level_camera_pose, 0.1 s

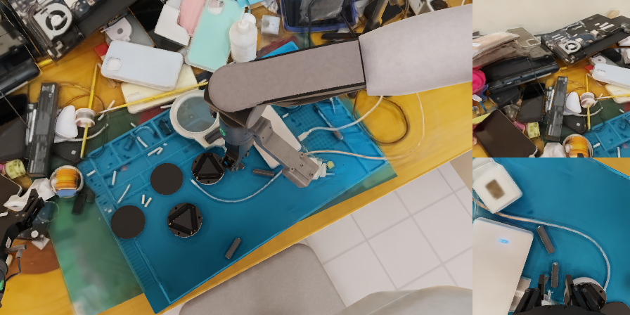R 6 768 260, 0 100 0, -60 0 -80, 28. L -382 684 155, -18 58 79, 98 3 21, 70. Camera 810, 0 95 32, 100 0 0
R502692315500600500440500420028 L404671289482558579598503521070

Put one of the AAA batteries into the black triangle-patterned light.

R502693315500600499440500420018
